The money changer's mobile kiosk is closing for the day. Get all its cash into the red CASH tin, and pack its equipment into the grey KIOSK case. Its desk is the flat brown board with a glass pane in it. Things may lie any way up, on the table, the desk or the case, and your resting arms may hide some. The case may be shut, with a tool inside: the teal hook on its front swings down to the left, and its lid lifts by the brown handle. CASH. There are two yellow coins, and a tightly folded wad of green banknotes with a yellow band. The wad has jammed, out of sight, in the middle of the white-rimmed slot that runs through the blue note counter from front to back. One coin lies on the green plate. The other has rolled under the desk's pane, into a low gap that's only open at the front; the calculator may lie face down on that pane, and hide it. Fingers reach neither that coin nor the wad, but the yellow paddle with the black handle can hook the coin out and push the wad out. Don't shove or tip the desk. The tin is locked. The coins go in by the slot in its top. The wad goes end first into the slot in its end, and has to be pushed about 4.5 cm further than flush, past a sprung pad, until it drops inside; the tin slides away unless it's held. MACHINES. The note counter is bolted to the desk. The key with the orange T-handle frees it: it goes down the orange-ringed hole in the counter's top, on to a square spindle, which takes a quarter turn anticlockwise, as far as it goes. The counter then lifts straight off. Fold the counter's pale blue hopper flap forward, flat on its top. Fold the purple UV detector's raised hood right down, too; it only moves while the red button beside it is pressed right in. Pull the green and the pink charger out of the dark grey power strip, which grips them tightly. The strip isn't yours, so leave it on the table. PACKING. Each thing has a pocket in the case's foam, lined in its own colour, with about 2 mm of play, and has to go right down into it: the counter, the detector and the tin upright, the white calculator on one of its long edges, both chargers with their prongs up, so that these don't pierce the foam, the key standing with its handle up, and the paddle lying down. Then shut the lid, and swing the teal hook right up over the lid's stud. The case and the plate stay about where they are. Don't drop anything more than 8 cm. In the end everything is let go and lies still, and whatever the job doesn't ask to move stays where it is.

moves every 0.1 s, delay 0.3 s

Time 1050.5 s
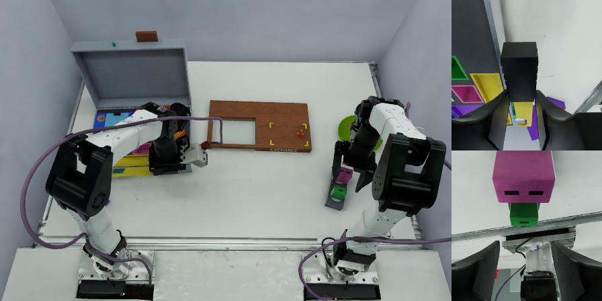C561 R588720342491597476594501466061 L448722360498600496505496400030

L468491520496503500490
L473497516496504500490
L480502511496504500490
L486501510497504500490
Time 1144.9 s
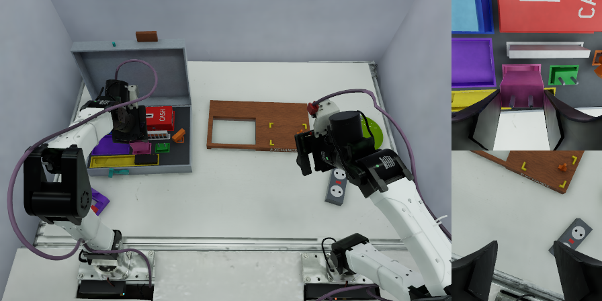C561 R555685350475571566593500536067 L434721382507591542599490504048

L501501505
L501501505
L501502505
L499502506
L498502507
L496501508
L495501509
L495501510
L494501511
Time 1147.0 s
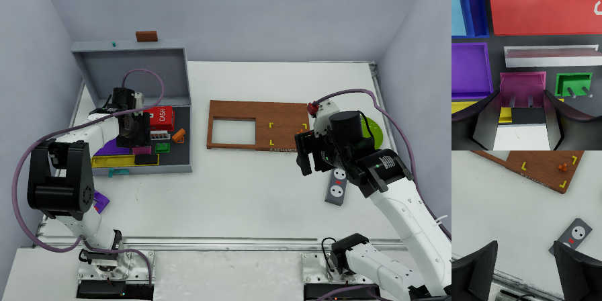C561 R555685350475571566593500536067 L434727383503589545600496501048

L499493500503498500490
L499492500503499500490
L499492500
L499494500
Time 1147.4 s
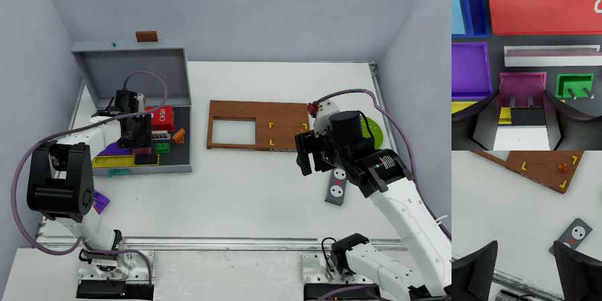C561 R555685350475571566593500536067 L434728383501589546600498502048

L499497501
hold
hold
hold
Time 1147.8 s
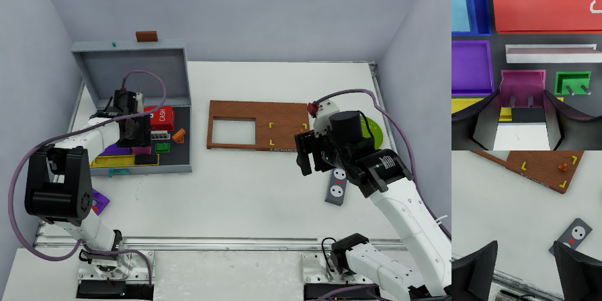C561 R555685350475571566593500536067 L434726382501588548600497502048

L500505501
L501509501501500501490
L501513500502499502490
L501517500502499502490
L501513501
L500509501
L500507501
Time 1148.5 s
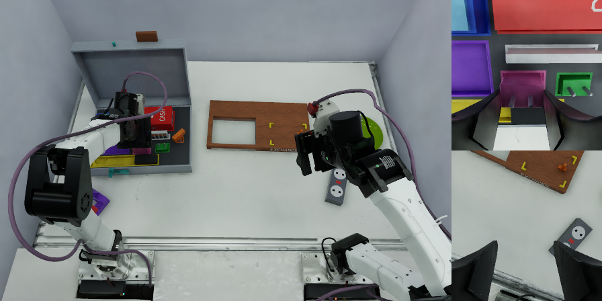C561 R555685350475571566593500536067 L434728382500587549600499502048

L500507501
L500507501500500500527
L500507501500500500527
L501506501500500500524
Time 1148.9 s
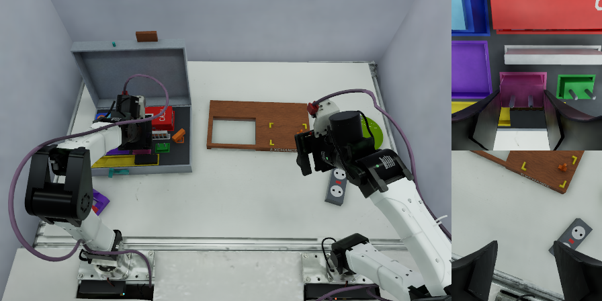C561 R555685350475571566593500536067 L434729382500587550600499502048

L501504502
L501502502
L501501501
hold
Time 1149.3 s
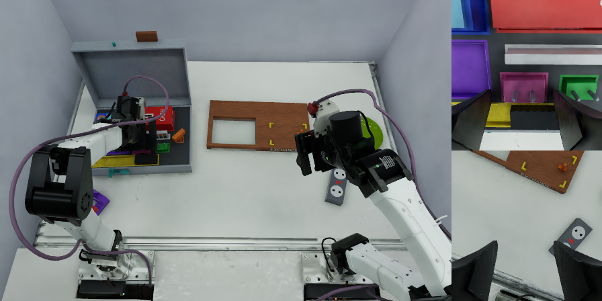C561 R555685350475571566593500536067 L434730382499587550600500503074

L501498499
L501495498
L501487496
L501478493
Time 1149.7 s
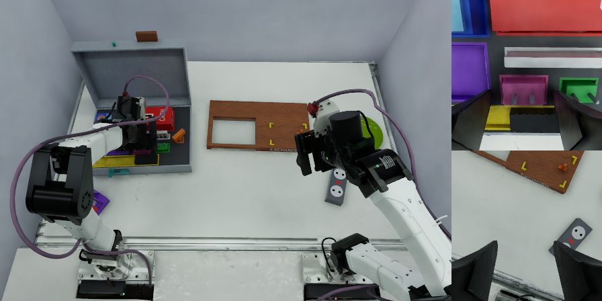C561 R555685350475571566593500536067 L434730383499586550600500503074

L499468482499499500500
L498457474500497500500
L495458465501494500514
L492467457500492500514
L490480451498491500511
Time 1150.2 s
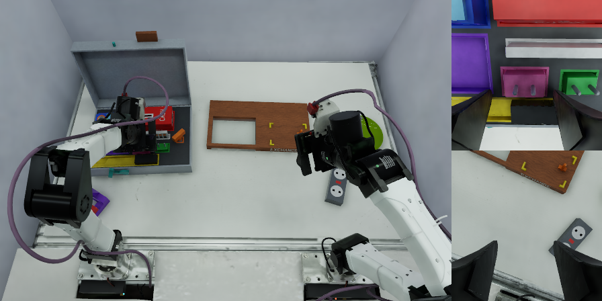C561 R555685350475571566593500536067 L434726379499587549600499503074

L485494445495487501500
L481499446495483501500
L482501456496485501500
L479504459496481501500
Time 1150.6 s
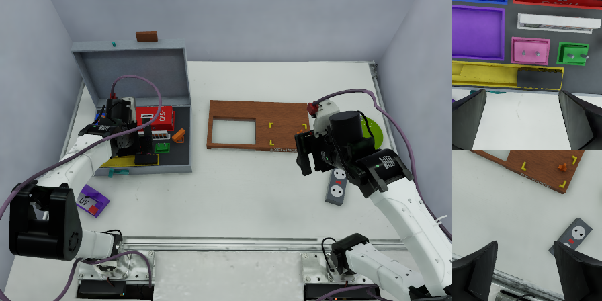C561 R555685350475571566593500536067 L432716368496585553599498511087

L475507459497477500500
L478507467497481500500
L476507464497479501500
L476506464498477501500
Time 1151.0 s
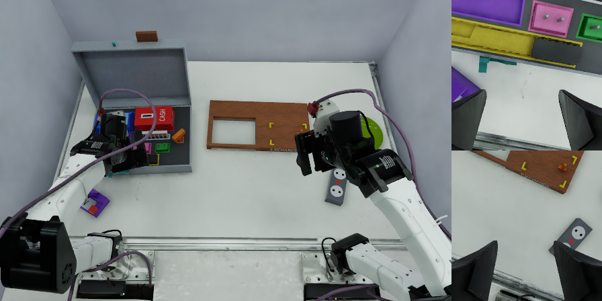C561 R555685350475571566593500536067 L427717357488585551597498526087

L480506468497481501500
L477507464497479501500
L475508462497477501500
L479508466497481501500
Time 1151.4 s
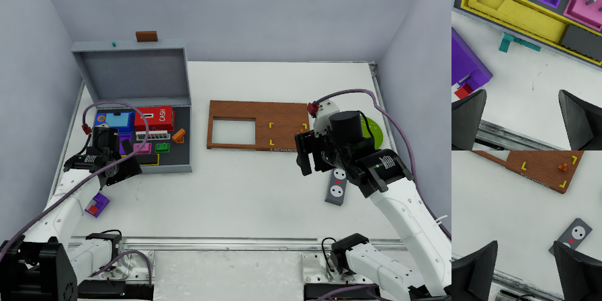C561 R555685350475571566593500536067 L421720349479586547590498544087

L478508462496479501500
L478508462496479501500
L480508466496482501500
L480512471496481501500
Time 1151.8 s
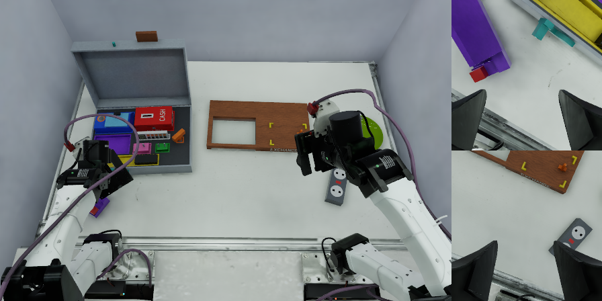C561 R555685350475571566593500536067 L416721342471585544581497559087

L482515479496482501500
L483516482496483500500
L485515491497486501500
L489510501499490501500
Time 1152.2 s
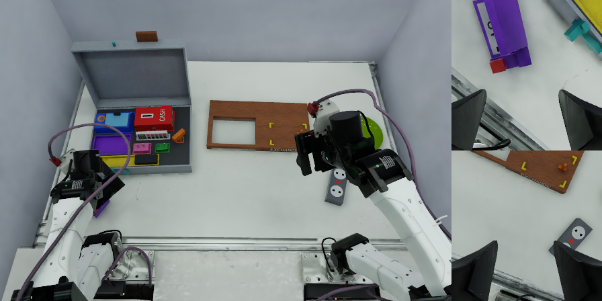C561 R555685350475571566593500536067 L410724335464585538568497573087

L490508507500492502500
L491507507500493502500
L491506506501493502500
L491505505501493502500
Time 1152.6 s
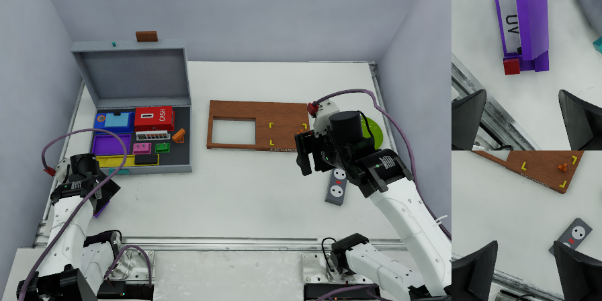C561 R555685350475571566593500536067 L407729333461587531560499580087

L491505504501493502500
L491505504501494502500
L492503501501495502500
L493501500500496502500
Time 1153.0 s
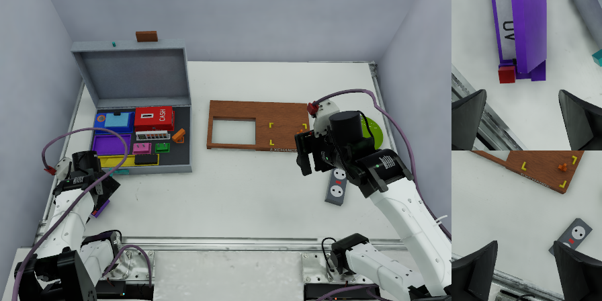C561 R555685350475571566593500536067 L406731336460587529557498582087

L494499498500497502500
L495499497500497502500
L495498497499498502500
L495498496
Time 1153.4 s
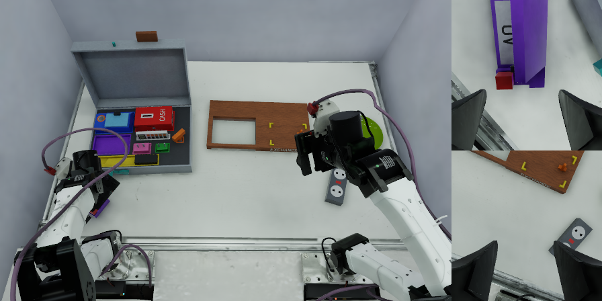C561 R555685350475571566593500536067 L406732337459587528555498584087

L496499496
L497499497
L499499498
hold
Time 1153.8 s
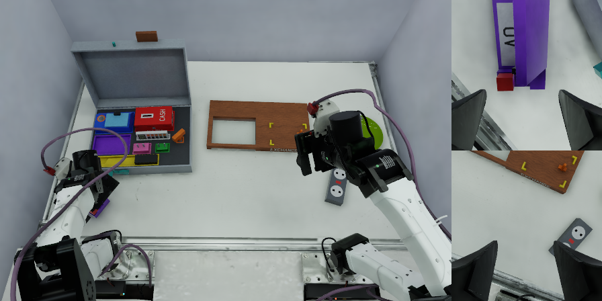C561 R555685350475571566593500536067 L405732337458586528553499585087

hold
hold
hold
hold
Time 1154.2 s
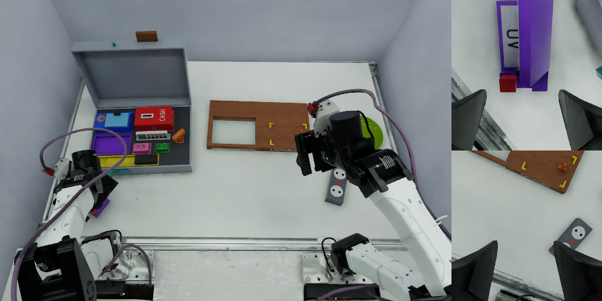C561 R555685350475571566593500536067 L404732336457586527553500585087

hold
hold
hold
hold
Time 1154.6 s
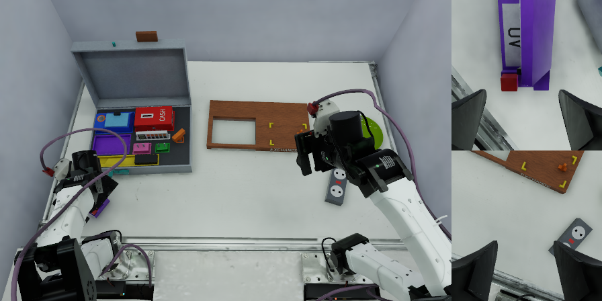C561 R555685350475571566593500536067 L404732336457586526553500585087

L500502502
L499506502
L498510503
L498515504
L497519503
L497520503
L497515504
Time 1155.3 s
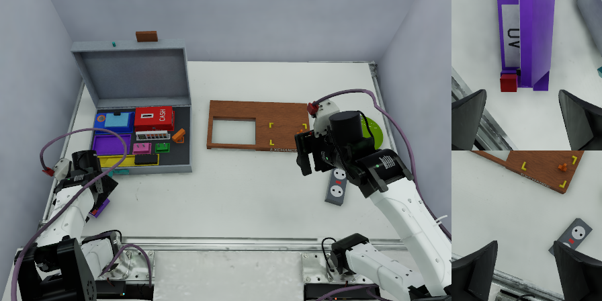C561 R555685350475571566593500536067 L404733336457586527553499585087

L497512506
L497511507503501500500
L497513504
L499512502
